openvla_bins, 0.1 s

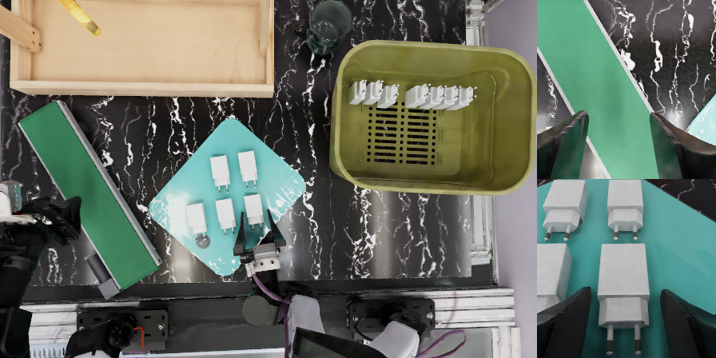R -28 85 718, -15 -98 10, 99 -14 2, 56. L -375 39 558, -4 -80 60, 100 -2 4, 51. Camera 741, 4 -1 -100

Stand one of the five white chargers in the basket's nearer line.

128 128 128 128 128 128 164 128 128 128 128 128 128 149
